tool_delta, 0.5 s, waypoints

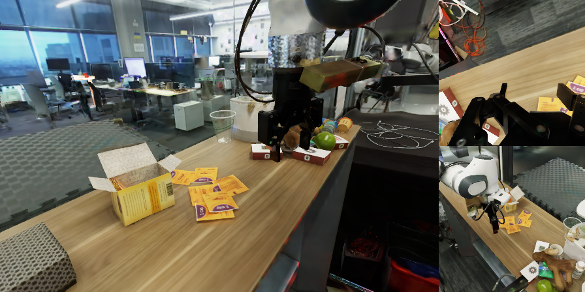R 136 193 413, 6 100 4, -86 7 -51, 74. Camera 313, -1 38 92, 100 3 0

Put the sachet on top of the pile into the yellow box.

R404626540494486533501
